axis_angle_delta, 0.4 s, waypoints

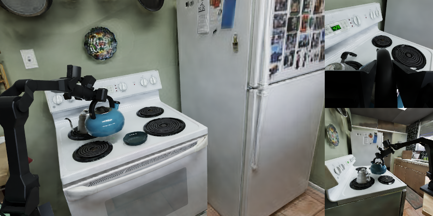R 418 340 238, 80 37 -48, 43 -90 3, 23. Camera 82 -663 543, 54 76 -36, 80 -60 -8

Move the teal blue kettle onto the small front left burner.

position: -7.0 -3.5 -2.0; rotation: -0.15 0.16 0.98 3.9; gripper: 0.0
